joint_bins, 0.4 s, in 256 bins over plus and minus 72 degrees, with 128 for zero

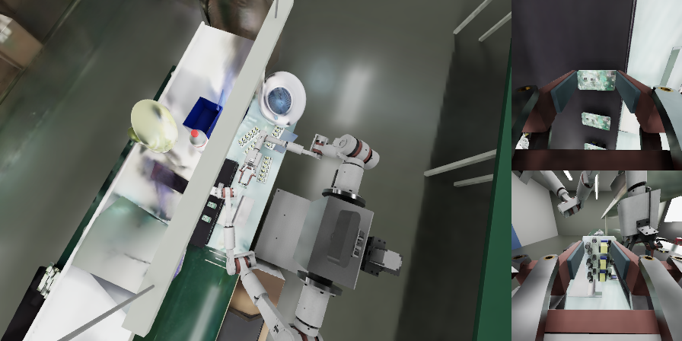R joints 114 -72 -98 -63 110 92 -93, 437 -142 177, 0 100 1, 100 0 0, 41. L joints -130 -107 153 -67 -18 91 25, 574 -38 83, 23 -8 -97, -97 -2 -23, 53. Camera 292 60 1418, 8 -23 -97, -93 -36 0

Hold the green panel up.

128 128 128 128 128 128 128 0 128 127 128 129 128 129 128 56
